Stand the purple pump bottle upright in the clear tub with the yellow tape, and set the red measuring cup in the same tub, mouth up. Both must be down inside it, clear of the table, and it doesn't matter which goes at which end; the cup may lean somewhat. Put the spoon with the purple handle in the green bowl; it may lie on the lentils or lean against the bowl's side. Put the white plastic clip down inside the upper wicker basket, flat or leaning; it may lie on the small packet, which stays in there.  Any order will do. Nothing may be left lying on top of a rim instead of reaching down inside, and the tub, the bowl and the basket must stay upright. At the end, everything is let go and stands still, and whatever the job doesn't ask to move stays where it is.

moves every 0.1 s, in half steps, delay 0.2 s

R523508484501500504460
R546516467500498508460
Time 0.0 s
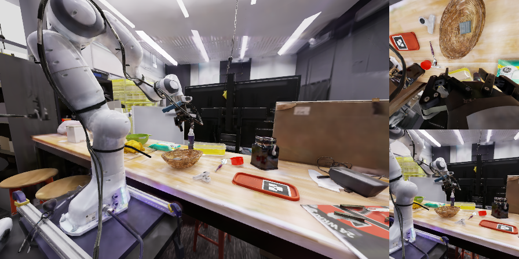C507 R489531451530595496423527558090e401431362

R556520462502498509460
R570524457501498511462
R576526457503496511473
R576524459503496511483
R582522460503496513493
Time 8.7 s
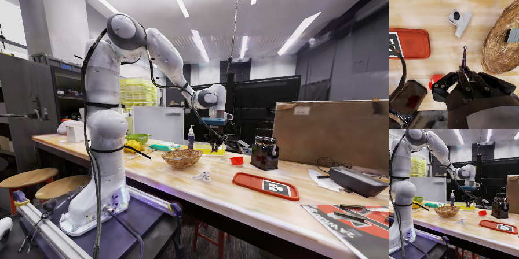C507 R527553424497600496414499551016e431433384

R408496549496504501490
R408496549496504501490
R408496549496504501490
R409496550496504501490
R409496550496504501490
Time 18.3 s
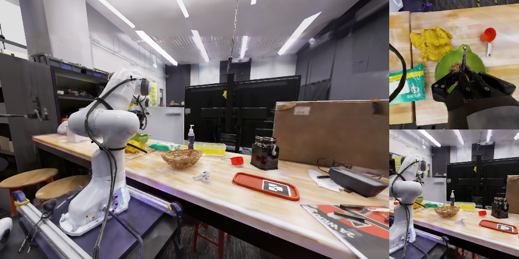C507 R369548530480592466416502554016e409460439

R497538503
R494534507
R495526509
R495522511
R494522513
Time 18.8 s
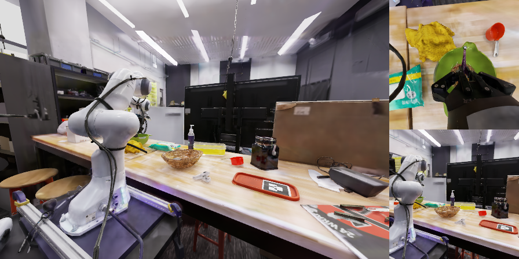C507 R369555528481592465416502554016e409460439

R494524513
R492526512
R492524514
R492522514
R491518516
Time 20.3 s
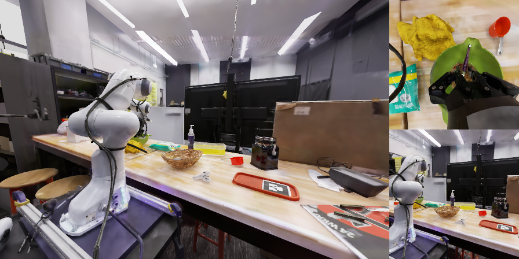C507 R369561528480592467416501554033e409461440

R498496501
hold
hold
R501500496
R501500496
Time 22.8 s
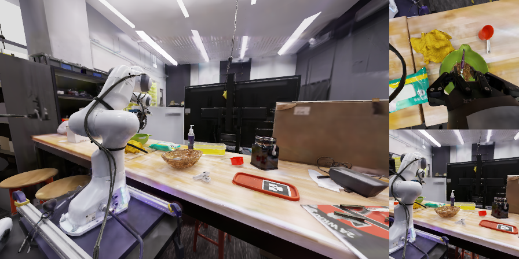C507 R372544528477592469423502564050e411454434

R575504411505530491500
R575506411505530491500
R572508412507530491500
R574508415507532491500
R574508415507532491500
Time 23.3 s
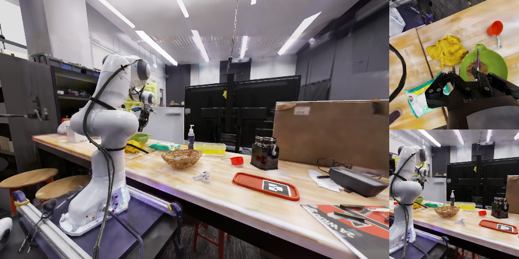C507 R386541514477593470435508576055e414443419

R572508414507532491500
R571508416508532492500
R571508416508532492500
R571508416508532492500
R571506416508532492500
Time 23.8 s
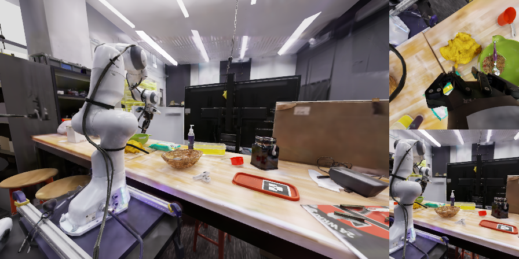C507 R399542500476594474449511585055e414436406

R571506418509534490500
R570506420509534490500
R570506420509532490500
R570508420508532492500
R571508422508532492500
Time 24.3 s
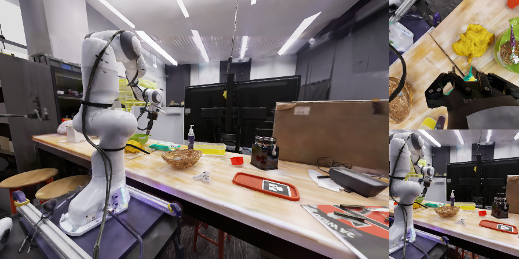C507 R411543488477595477463513592055e413432394

R571508422509532490500
R571508422509532490500
R571508422508530488500
R574508421508530488500
R576508421508530488500
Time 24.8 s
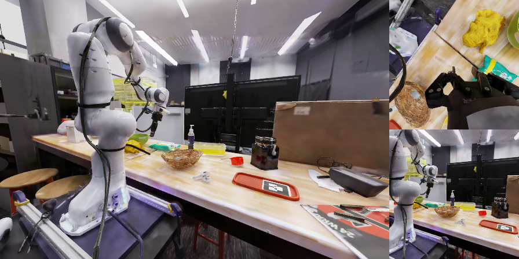C507 R423544475476595481481514597055e412430382

R576508421508528488500
R576510421508528486500
R576510421506528485500
R573510423506530485500
R573510423506530485500
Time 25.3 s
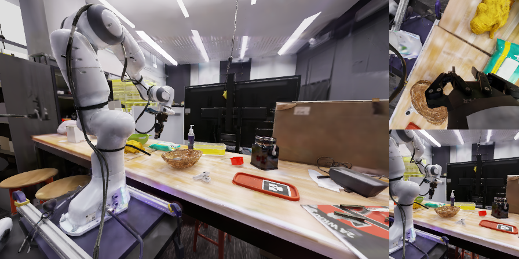C507 R436545462477596485498515599055e409430371

R573510423508528486500
R573510425508528488500
R573510425506528487500
R573510425506528487500
R572510427506528485500
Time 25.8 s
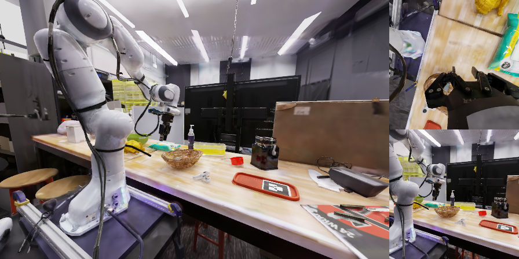C507 R450545449479597489516514598055e405431364

R570512428506528485500
R570512428506528485500
R568512428506528487500
R570512428506528487500
R570512428506528487500
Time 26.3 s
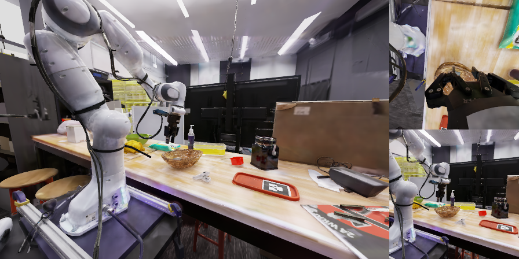C507 R463546436482598492533513593055e401432359

R569512430504526487500
R569512430504526487500
R569512430504526487500
R569512432504526487500
R569512430504528487500
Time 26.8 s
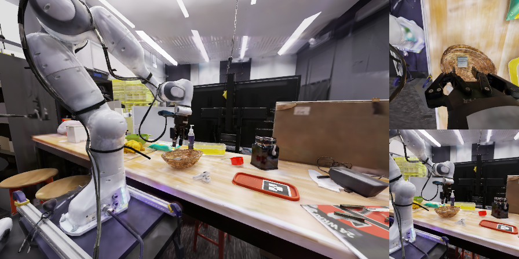C507 R477547421486599495550511586055e398433359

R571514430504528487500
R571516432501526488500
R573518433501526488500
R574518433501524490500
R578516435501524490500
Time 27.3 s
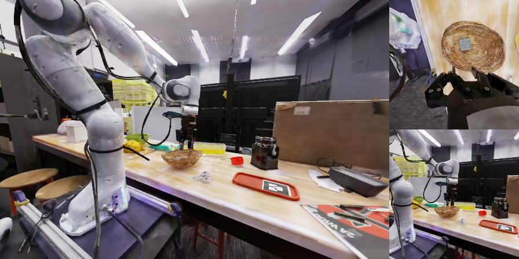C507 R488547409490599498564508577055e397432360

R581520433499524489500
R580524435499524489500
R561522453498518491500
R554528461498516493500
R549530466498516491500
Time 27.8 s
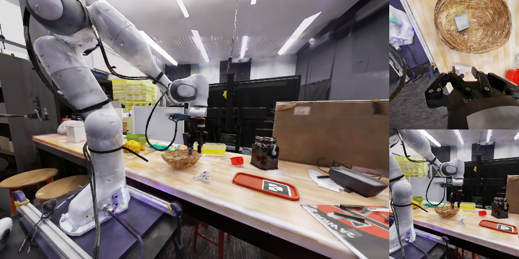C507 R500549397494600500575505566055e401431362

R546530467498516491500
R542528470498514491500
R536526475498512493500
R531524479498510493500
R528524483500510494500
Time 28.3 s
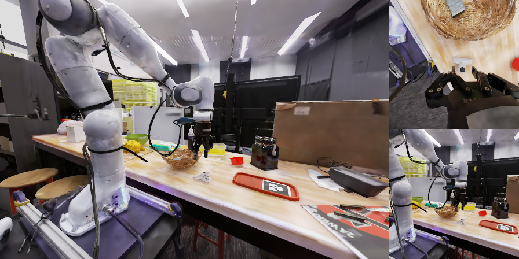C507 R506553391496600500581503558055e407430365

R525522484500508494500
R523522486500508492500
R522520487500508492500
R520518489500508494500
R515516492500506494500
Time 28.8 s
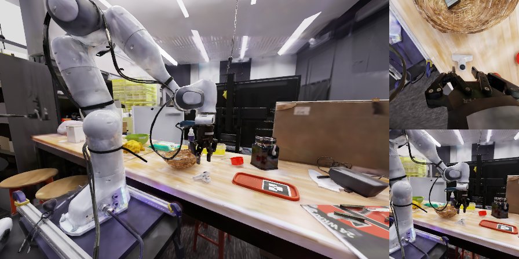C507 R509556388497600500584503554055e411430367

R512512493500504494500
R512508495500502494500
R512506495
R511504497
R509504496
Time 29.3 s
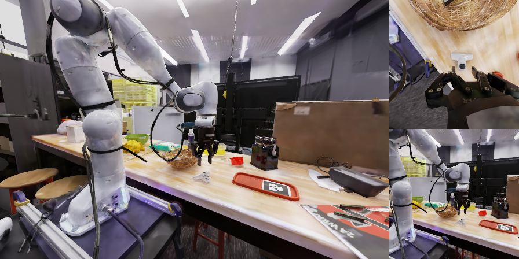C507 R510558388497600499585503552055e412430368

R507506496
R503506497
R498506499
R496504501
R495502503
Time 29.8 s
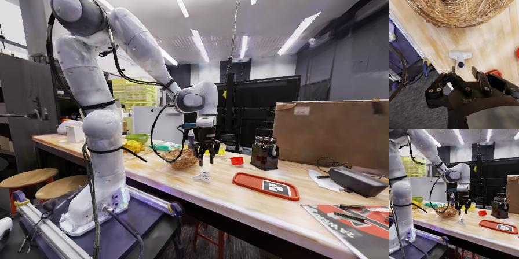C507 R512558387500600499586501551055e413430368

R497500503
R497498503
R497498503
R499496504
R499496504
R499496504
R499496502
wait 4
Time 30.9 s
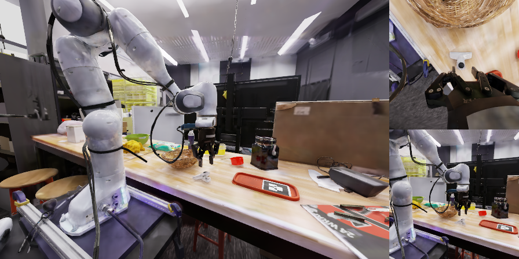C507 R512559387500600499586500552055e413430368

hold
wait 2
R498522501
R499540502
R501540502
R506548502
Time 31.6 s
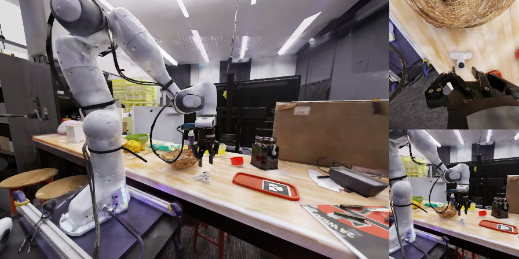C507 R511559387500600499586500552055e413430368

R510548501
R510548501
R510544501
R510536503
R510532503
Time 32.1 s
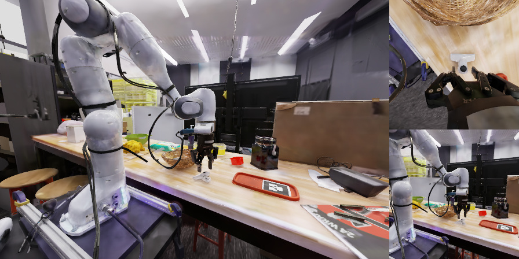C507 R511566387500600499586500552055e417430370

R509530505
R509530505
R508528502
R508524502
R508522502
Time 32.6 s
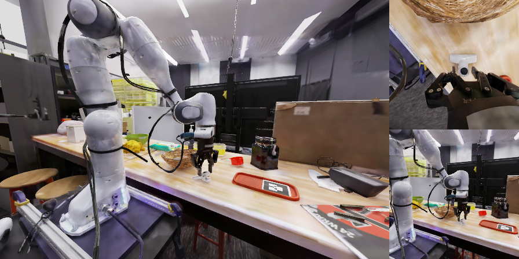C507 R511570387500600498586501551055e420430371

R508518502
R508516502
R508514502
R508512502
R508512502504496501460
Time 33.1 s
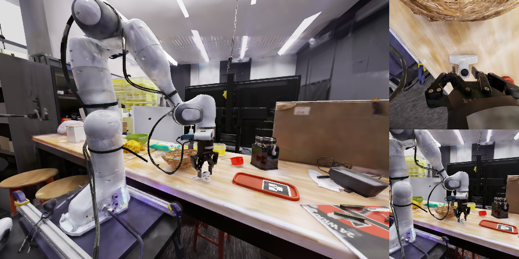C507 R511571387500600498586501551055e422430372

R508510500504496501460
R506510500502498501460
R507506498500498500460
R506504500500498500468
R504504499500500500468
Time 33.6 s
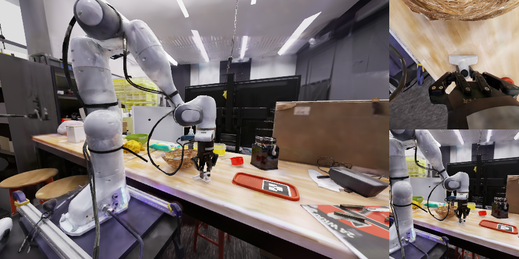C507 R511572388500600500585500552033e423431373

R504504499499500502468
R502504499
R501504498
R499504498
R496504499
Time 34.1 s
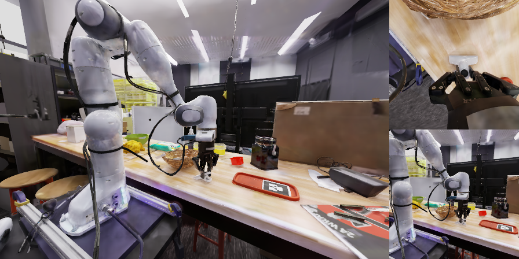C507 R512572388500600500585500552033e424431373

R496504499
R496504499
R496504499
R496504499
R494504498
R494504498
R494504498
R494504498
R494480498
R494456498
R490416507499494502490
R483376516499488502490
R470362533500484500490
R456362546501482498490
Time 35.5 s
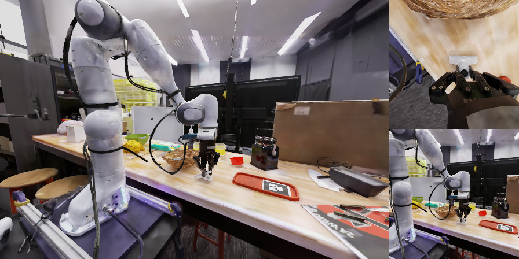C507 R513569388499600500585501553033e422431372

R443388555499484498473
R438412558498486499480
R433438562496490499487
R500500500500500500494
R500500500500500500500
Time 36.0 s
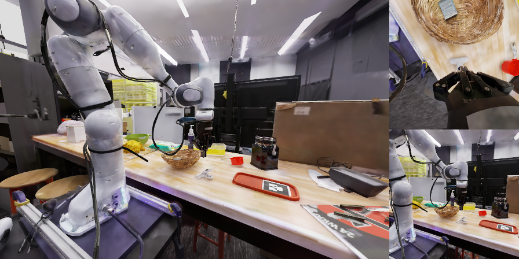C507 R508550400500600502577499564000e409430366

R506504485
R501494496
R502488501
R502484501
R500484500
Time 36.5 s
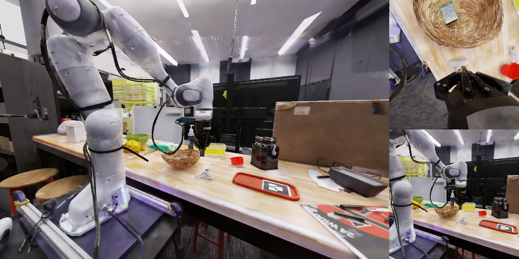C507 R508552400499600501577500564000e409430366

R510496488501496498540
R517504478499492498540
R521512470499490498540
R520514472499492498540
R520516474496490499532
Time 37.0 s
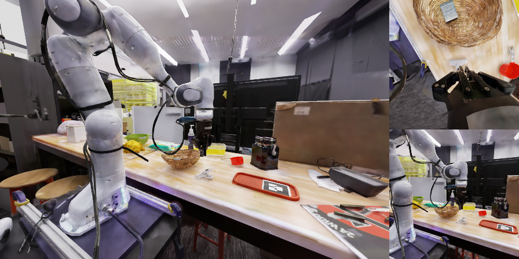C507 R510552399500600502576499565018e409430366

R517516476496490499522
R517514478496490499512
R516514480496492499500
R514512479496492499500
R514512481496492499500
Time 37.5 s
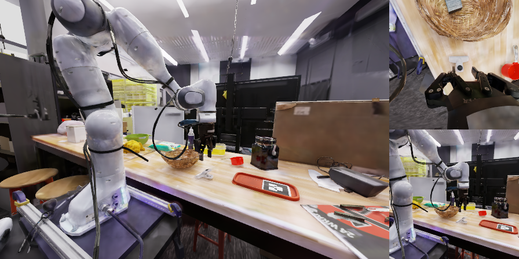C507 R512555396500600501572499570055e412430367

R514510481497492497500
R511506484497496497500
R506502487
R503500490
R503498490
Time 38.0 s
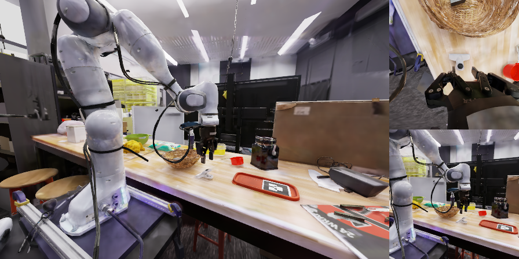C507 R514557394500600501569499572055e415430369

R503498490
R503498490
R503498490
R502498492
R500498494
R499498496
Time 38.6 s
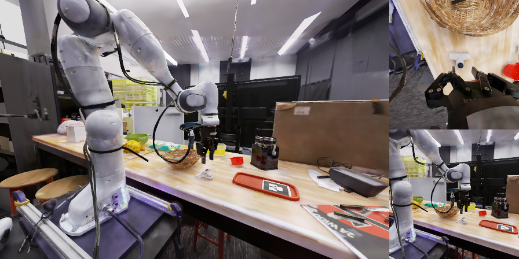C507 R514557394501600500569499573055e415430369

hold
hold
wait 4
R498522501
R498544499
R496546499
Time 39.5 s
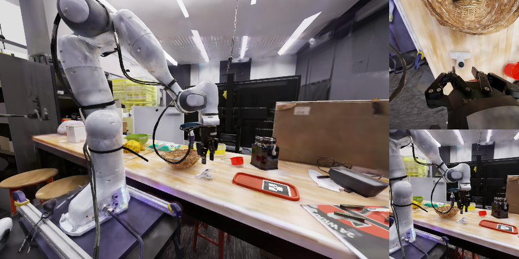C507 R515557393501600500569500573055e415430369

R496558499
R498558499
R498556501
R497552503
R496542505
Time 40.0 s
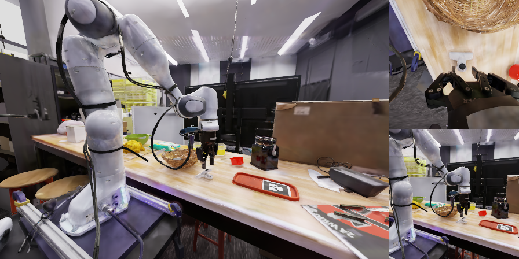C507 R515564392502600499569500573055e419430371

R496536505
R496532505
R496530507
R496532507
R496528507
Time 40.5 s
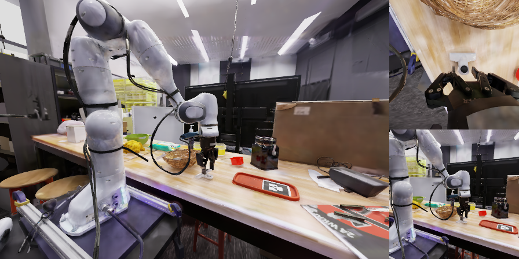C507 R515570392502600498570500572055e424431374

R496526507
R496524507
R496520507
R495518509
R493514509
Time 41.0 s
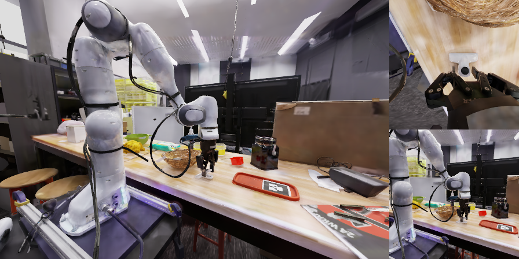C507 R515572392502600498570500572055e426431375

R493512509
R495512509
R495512509
R496510507503498503460
R497508503501498502460
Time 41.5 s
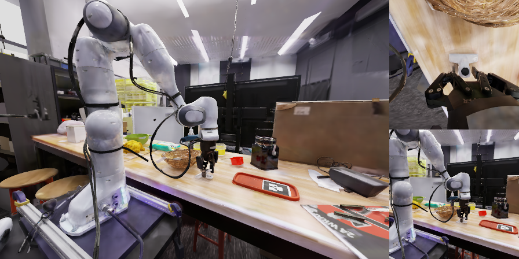C507 R515573392502600499569500572055e426431375

R499504502502498501460
R500500500500500500460
R500500500500500500466
R500500500500500500467
R500500500500500500467
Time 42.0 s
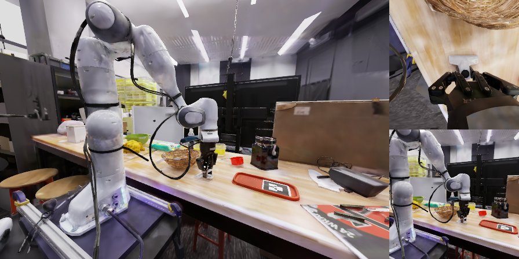C507 R514574393501600500569500573034e426431375

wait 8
R500472500
R500444500
R494398507
R484358512
R467348528
R451354540
R439388549
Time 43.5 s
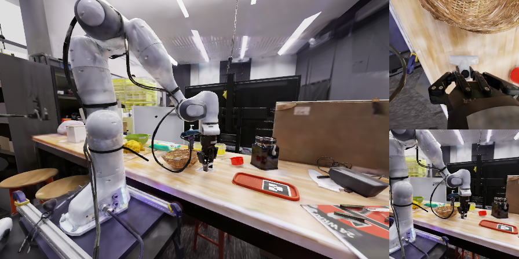C507 R515561396501600501567499574034e419431371

R434418552494504500490
R428450557494504500490
R423472560493504502490
R423484560493504502490
R426490558493504502490
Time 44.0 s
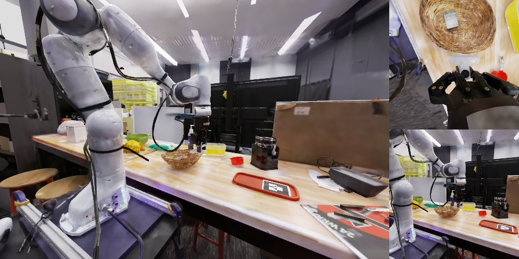C507 R507547407501600503567497574034e406431364

R432490552496506501490
R440490546496506501490
R447490535496506501490
R455490527498506501490
R462492518498506501490
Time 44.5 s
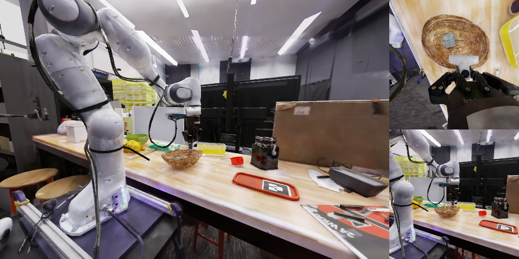C507 R496547419501600501566498575034e402431363

R467494514498506501490
R472494511498506501490
R475496510496506501490
R476496510496506499490
R476496510496506499490
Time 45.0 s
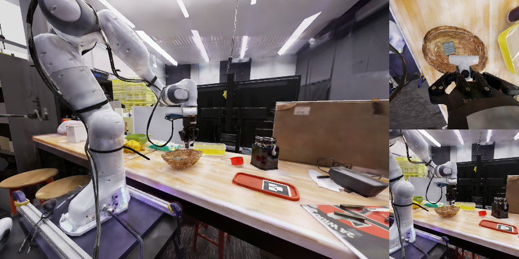C507 R492548424500600501566499575034e401431363

R479496509498506499490
R482494505498506499490
R487494503498506499490
R490492499498506499490
R490492497498506499490
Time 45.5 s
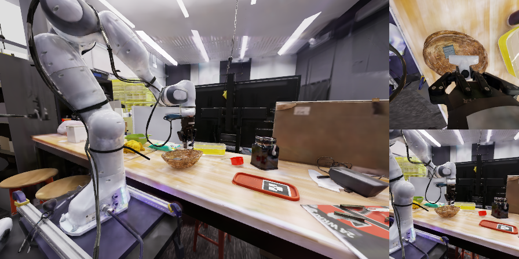C507 R489549426500600500567500575034e401431363

R490492497499506498490
R492492498499506498490
R492492498
R495492496
R496494493
R498498491
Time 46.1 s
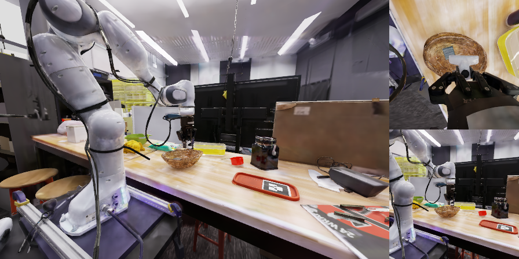C507 R488548427501600501568499573034e400431363

R500500492
R502500492
R504500495
R503500497
R503500497
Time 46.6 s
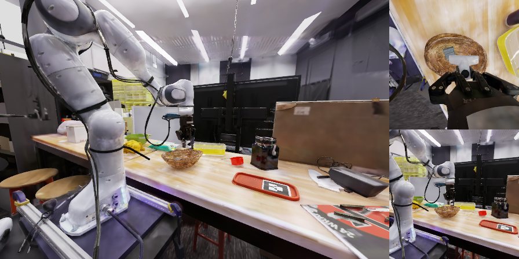C507 R488548426501600501569499572034e399432362

hold
hold
hold
hold
hold
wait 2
